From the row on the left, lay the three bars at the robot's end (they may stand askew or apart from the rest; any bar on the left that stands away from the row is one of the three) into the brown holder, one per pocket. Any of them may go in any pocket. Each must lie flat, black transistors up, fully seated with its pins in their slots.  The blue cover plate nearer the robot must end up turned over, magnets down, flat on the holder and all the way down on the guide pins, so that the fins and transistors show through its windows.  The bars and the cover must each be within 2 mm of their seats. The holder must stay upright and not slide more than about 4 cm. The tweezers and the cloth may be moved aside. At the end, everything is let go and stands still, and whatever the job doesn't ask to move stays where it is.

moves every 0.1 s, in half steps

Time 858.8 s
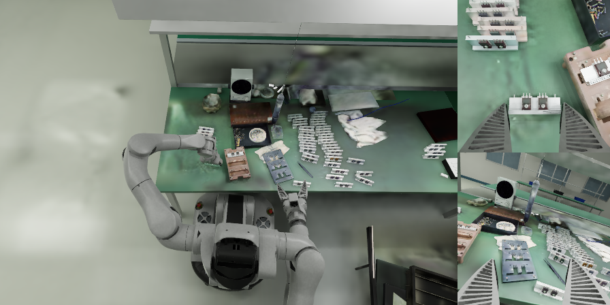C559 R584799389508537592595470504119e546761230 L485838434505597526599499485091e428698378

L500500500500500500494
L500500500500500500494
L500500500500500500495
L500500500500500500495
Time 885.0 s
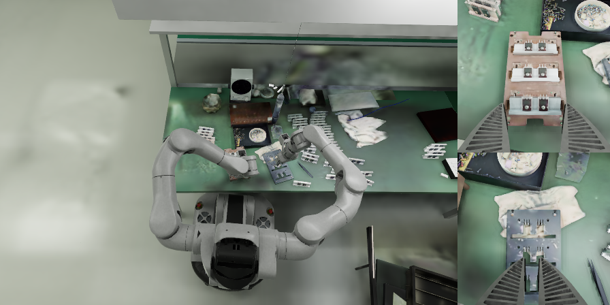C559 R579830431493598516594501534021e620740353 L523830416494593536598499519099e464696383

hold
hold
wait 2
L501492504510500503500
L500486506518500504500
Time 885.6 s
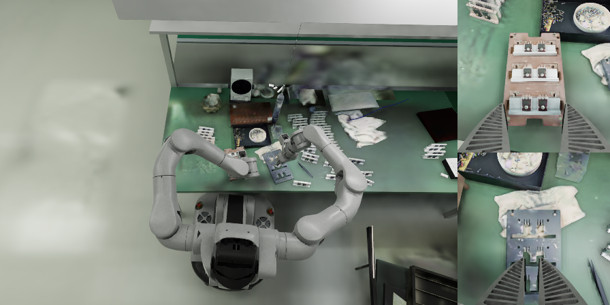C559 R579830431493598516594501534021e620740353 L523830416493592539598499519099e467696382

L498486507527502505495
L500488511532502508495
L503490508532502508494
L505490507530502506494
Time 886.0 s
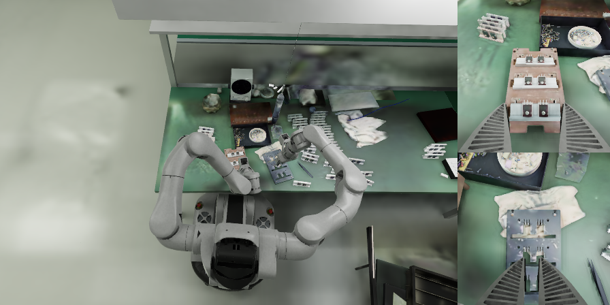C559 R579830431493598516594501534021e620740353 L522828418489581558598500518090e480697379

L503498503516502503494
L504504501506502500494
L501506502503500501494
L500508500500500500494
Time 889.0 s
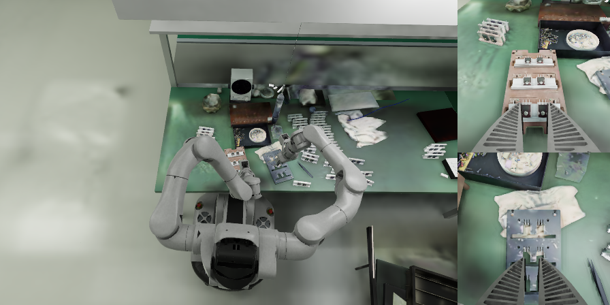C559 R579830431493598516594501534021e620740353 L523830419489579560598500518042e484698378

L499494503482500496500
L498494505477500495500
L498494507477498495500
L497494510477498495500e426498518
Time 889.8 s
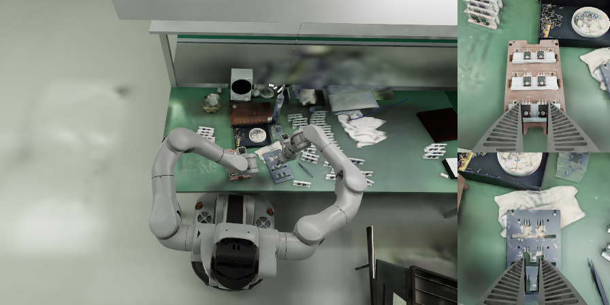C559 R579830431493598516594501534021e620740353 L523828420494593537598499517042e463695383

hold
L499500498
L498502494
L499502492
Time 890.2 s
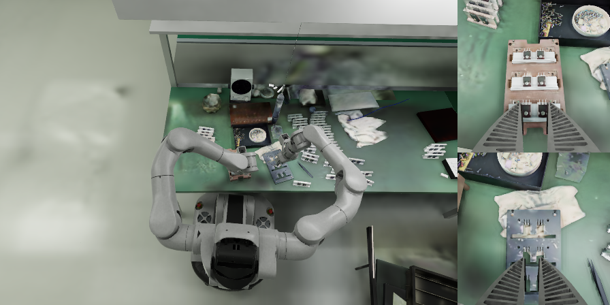C559 R579830431493598516594501534021e620740353 L523828420494593536598500518042e463695383

L500504494
L501504496
L501504496
L499506498
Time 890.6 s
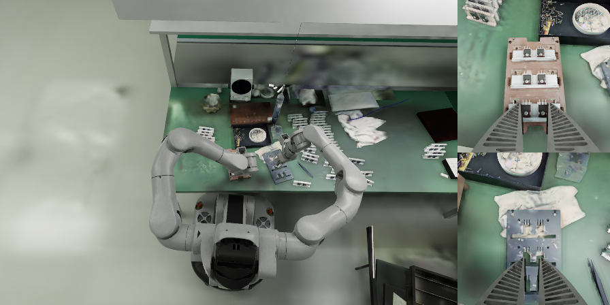C559 R579830431493598516594501534021e620740353 L523829419494593535598500518042e463695383

L499508498
L499508498
L500506500
hold
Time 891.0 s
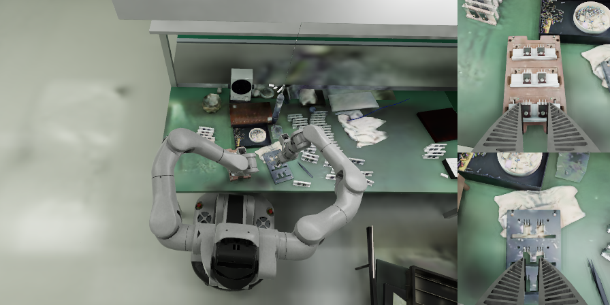C559 R579830431493598516594501534021e620740353 L523830419494593535598500518042e463696383

hold
hold
L500502500500500500516
L500502500500500500516
L500500500500500500510
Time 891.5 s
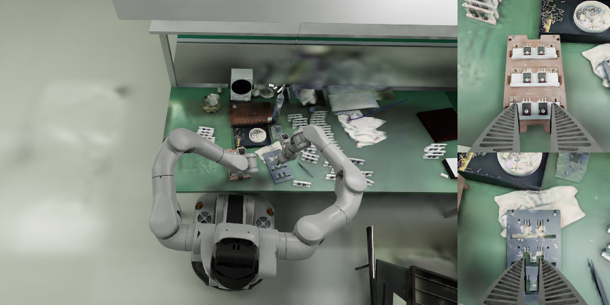C559 R579830431493598516594501534021e620740353 L523830419494593535598500518056e463696383

hold
hold
hold
hold
L500488500500500500540
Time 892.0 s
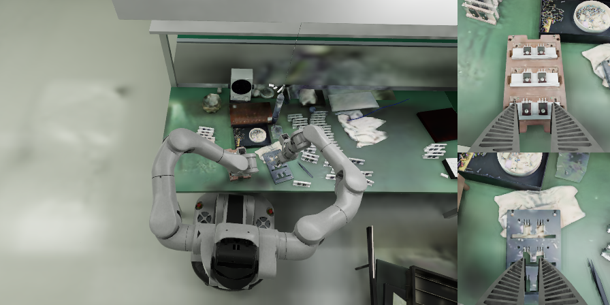C559 R579830431493598516594501534021e620740353 L523830419494593535598500518066e463696383

L500476500500500500540
L500480500500500500529
L498490501500500500512
L499496498500500500505
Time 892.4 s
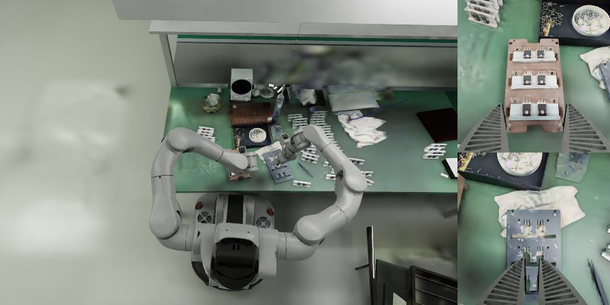C559 R579830431493598516594501534021e620740353 L523828419494593535598499518103e462694382

L499498498
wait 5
R502520499499502498500
R503540501
R502546499
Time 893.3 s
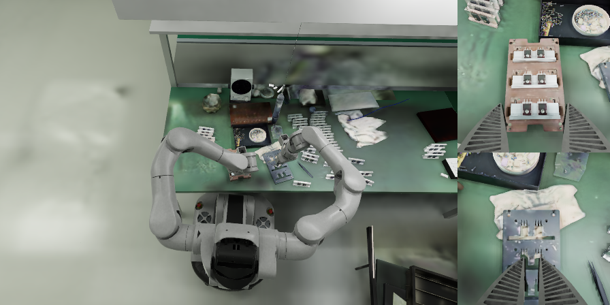C559 R579832432494598517594500533021e619741353 L523827419494593535598500518103e462694382

R498542494497502499500e500500500
R499532496e503490501
R499510509
R501502508503500501480
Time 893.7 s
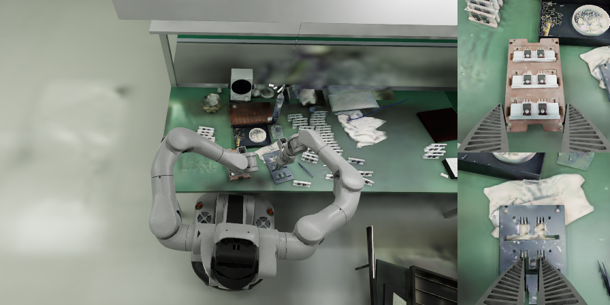C559 R579839431494599516595500532016e619741353 L523827419494593535598500518103e462694382

R501504502500500500480
R500502500500500500491
R499502498500500500491
R499502498500500500491
R500474500
R500446500
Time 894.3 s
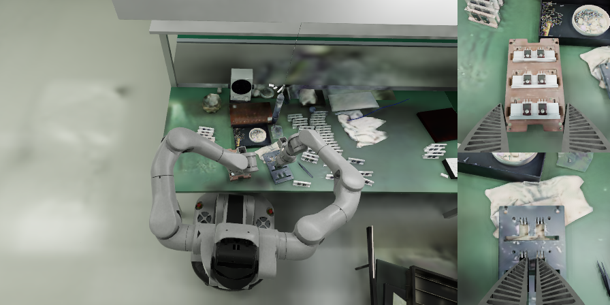C559 R579837431494599516595501532011e620740353 L523827419494593535598500518103e461694382

R496412499499500504491 L497476499501500497500
R490392497501500508491e518436498 L497452499500502494500
R475410496501504521491e526448484 L491450503500504481516
R461428499501508534491 L484460503498508469516
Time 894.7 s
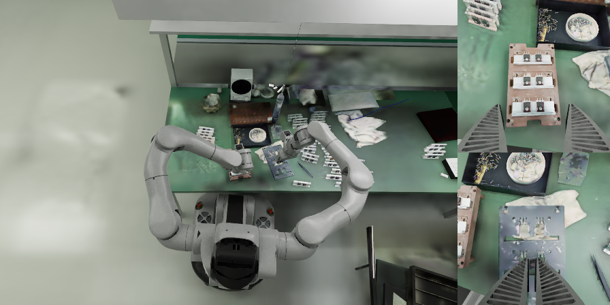C559 R574820429483597515595512530011e623731352 L523820418504594535598490515114e450690380

R457448492500510536491 L479468505498508465509
R455456488498510537491 L478474504500508464500e353520467
R454462484496510537491 L480476503500508464500e355534456
R454462484496510537491 L475484496496506465500
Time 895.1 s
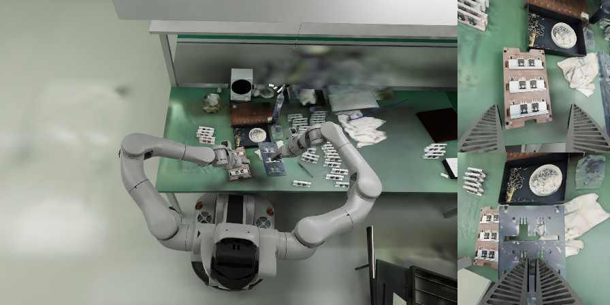C559 R565810427459590516590537523011e628732345 L519813419530589534593465509118e422693373

R454470484498510537491e524502460 L475484496496506465500
R453476483499508539491e523506458 L478478499495508463500
R457476488498508537491 L479476501498508465500e406548425
R458484489498510537491 L477478506498506465500e421550428
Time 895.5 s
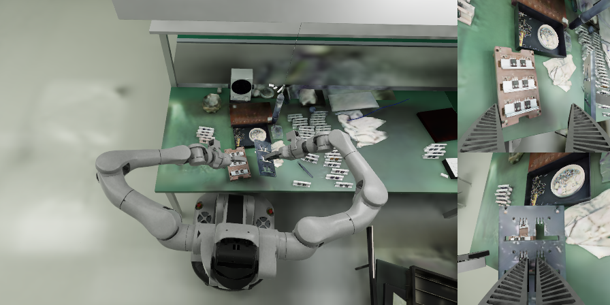C559 R554804425437575518578561517011e632734338 L517808419555578530581442503118e402700360

R456492484498510537491 L473488497496506465500
R458494483498510537491 L472486499496508465500
R458492483496510537491 L475486496496508465500
R457490486496510536491 L473488497497508467500
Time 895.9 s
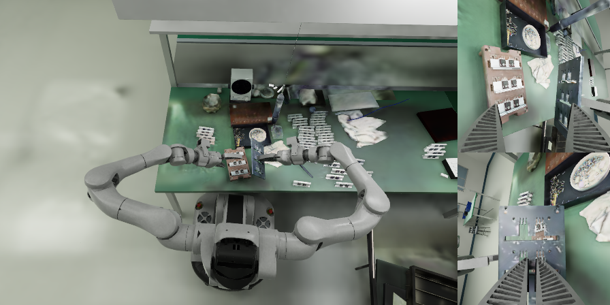C559 R546802422422559522562577512011e635738331 L514803419573563526566425500118e394706350

R454490484496508537491 L475490494495508468500
R452490483497508539491 L475492494494508466500
R460498482497508533491 L476494493496508470500
R464498483497508529491 L478498493497508473500
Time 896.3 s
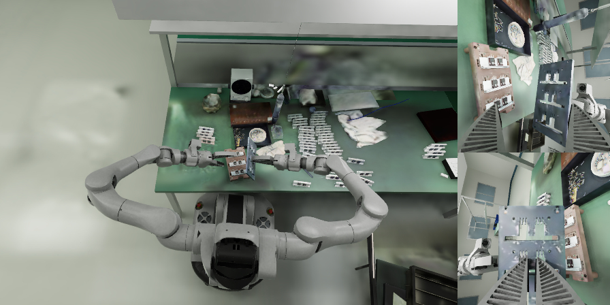C559 R536799420410535527539592508011e635744325 L509797419589541520542409498118e393711350

R465492485497508529491 L485496493498508475500
R465492485496506529491 L485498493496506476500
R465492485496506529491 L487496492496506476500
R464492487497506529491 L487496492496508476500
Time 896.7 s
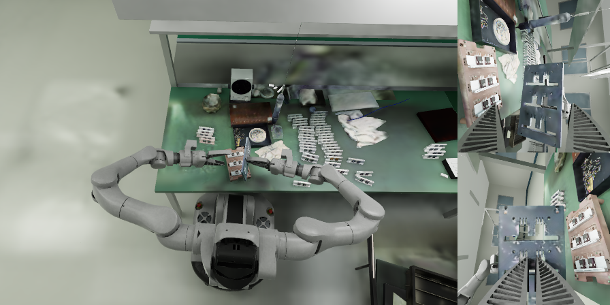C559 R529796418407517531520598505011e635748322 L506793419596523515524403497118e396715355

R463492486497506529491 L491496493496508476500
R460490484496506529491 L495498493496508476500
R468492488496506525491e488536489 L513506493497506486500
R477496489498504518491e490532491 L523514494499504496500
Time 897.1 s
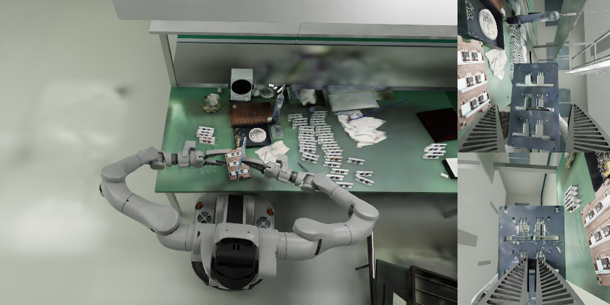C559 R523794417406502535503600504011e633754321 L507792419599511511511401497118e401719361

R483502489496502514491 L525508498
R485498493498502511491 L519504500499500496500
R489494498499502509491 L516504498
R492494496500502506491 L514506497
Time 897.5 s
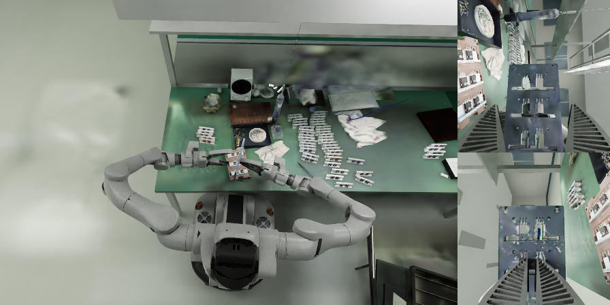C559 R521794416407496536497600503011e632757320 L510792419599509511509400497118e403721363

R492494496500502506491 L513504500
R492494496499502509491 L512504498
R490494495499500509491 L514504497499502498500
R492498496 L511504496
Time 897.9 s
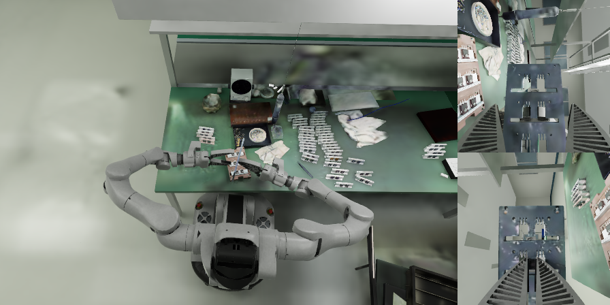C559 R519793415407492537493600503011e631758320 L513792419599508510508400497118e404721364

L506506498
L500504500
hold
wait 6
L510500499
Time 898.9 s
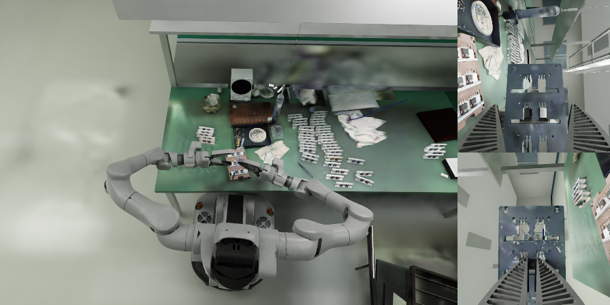C559 R519793415407492537492600503011e631758320 L513793419599508510508400497118e404721365

L518500498
L520500495
L516502497
L515502499
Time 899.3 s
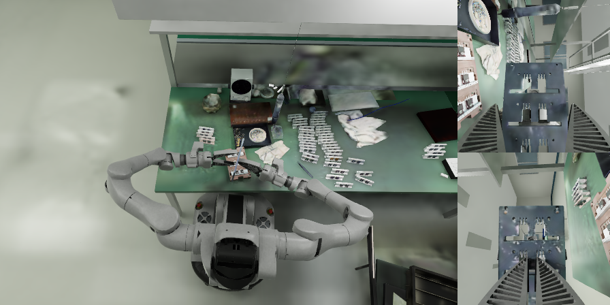C559 R519793415407491537492600503011e631758320 L516793419599508510508400497118e405722365

L515502499
L510500499
L510500499
L513502500
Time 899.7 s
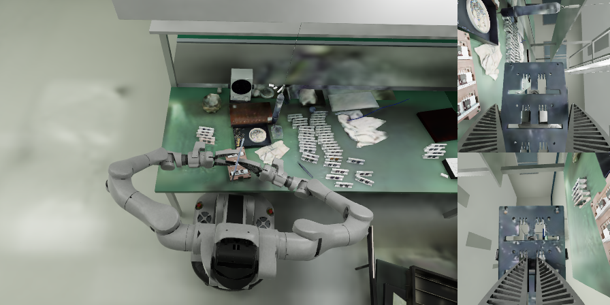C559 R519793415407491537492600503011e631758320 L518793419599508510508400497118e405722366

L508502499
L504502499
hold
L502500499499500498460
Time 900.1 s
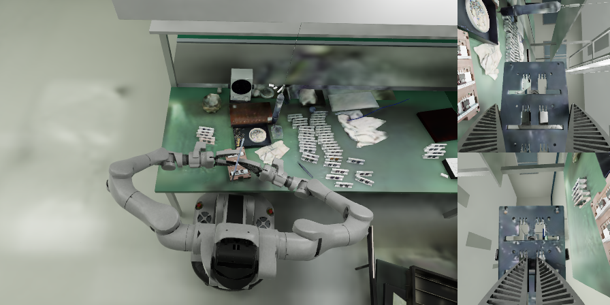C559 R519793415407492537492600503011e631758320 L519793419599508510508400497115e406722366

L502500499499500498460
L500500500500500500460
L500498500500500500460
L500498500500500500460
